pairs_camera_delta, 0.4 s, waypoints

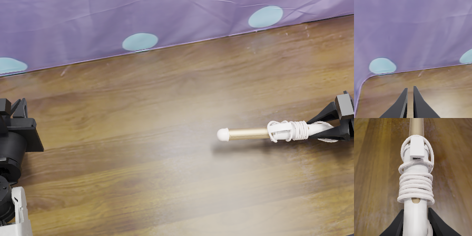R 295 25 951, -83 29 48, -11 -93 36, 27. L -301 -25 852, -2 -75 66, 100 -2 0, 7. Camera 966, 0 -35 -94

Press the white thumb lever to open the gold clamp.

R: position x=-14 y=-6 z=-1 rotation rx=+0.9 ry=-1.0 rz=+1.6 grip=-27 | L: position x=+0 y=+0 z=+0 rotation rx=+0.0 ry=-0.1 rz=-0.1 grip=+1
